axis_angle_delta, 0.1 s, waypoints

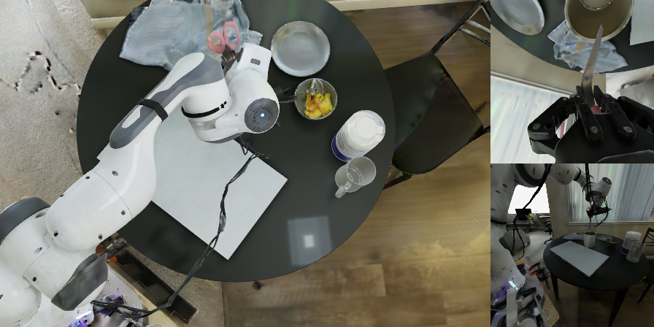R 798 15 334, 40 59 -71, -90 41 -16, 27. Camera 455 -314 1327, 15 12 -98, 63 -78 0

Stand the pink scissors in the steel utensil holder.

position: 0.7 -0.4 0.6; rotation: 0.28 -0.95 0.11 2.3; gripper: 0.0
